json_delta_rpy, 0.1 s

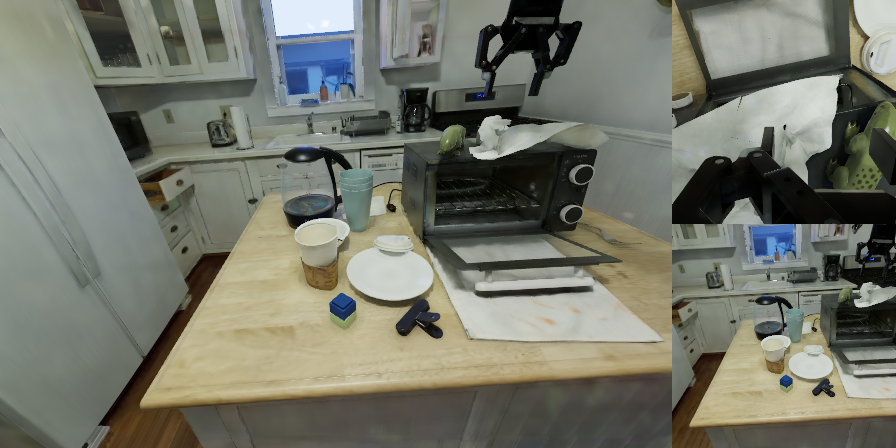R 582 -164 326, 4 6 -100, 76 64 7, 70. Camera 379 407 350, 71 -53 -46, -63 -77 -7

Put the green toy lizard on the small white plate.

{"arm": {"position": {"x": 12.5, "y": -2.0, "z": -0.6}, "rotation": {"roll": -0.4, "pitch": 0.3, "yaw": -2.9}, "grip": 0.79}}
